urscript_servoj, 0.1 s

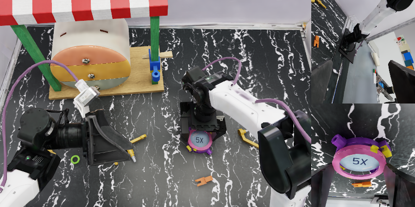R joints 29 116 83 -58 -2 26, 291 -124 31, -2 1 -100, 6 -100 -1, 79. L joints -15 59 29 28 70 -58, 178 83 250, 9 -100 0, -50 -5 86, 89. Camera -7 10 853, 44 1 -90, 3 -100 0
servoj([0.5048, 2.0305, 1.4519, -1.0199, -0.0316, 0.4540]) # right
rq_move(30) # right
servoj([-0.2624, 1.0382, 0.5063, 0.4967, 1.2237, -1.0144]) # left
rq_move(0) # left

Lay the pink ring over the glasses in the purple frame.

servoj([0.5100, 2.0117, 1.4027, -0.9722, -0.0188, 0.4678]) # right
rq_move(147) # right
